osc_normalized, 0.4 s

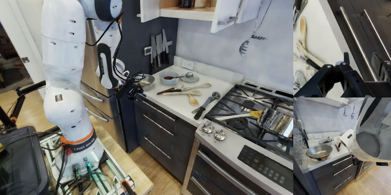R 444 132 71, 59 -45 -67, -57 35 -74, 42. Camera -41 -505 637, 52 63 -58, 76 -64 -2

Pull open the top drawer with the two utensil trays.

[0.094, 0.102, -0.245, -0.159, -0.015, 0.225, 0.21]
